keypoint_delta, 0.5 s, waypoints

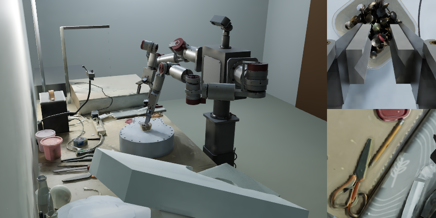R -144 717 2224, -25 96 -12, -84 -16 51, 82. L -95 739 1822, -26 95 17, 26 -9 96, 16. Camera 895, 0 34 94, 100 0 0

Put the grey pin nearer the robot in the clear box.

L531501387521512471539507459
